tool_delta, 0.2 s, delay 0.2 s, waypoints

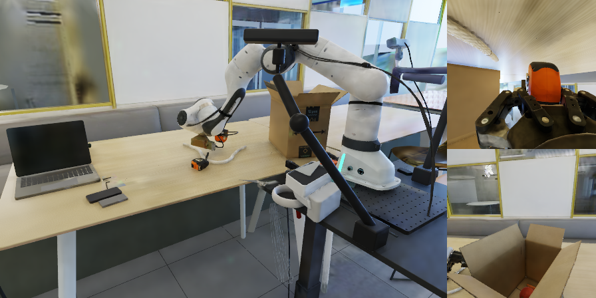R -5 417 1452, 52 44 73, -81 0 58, 47. Camera 496, 0 33 95, 100 0 0

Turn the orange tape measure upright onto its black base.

R498499500500498499460
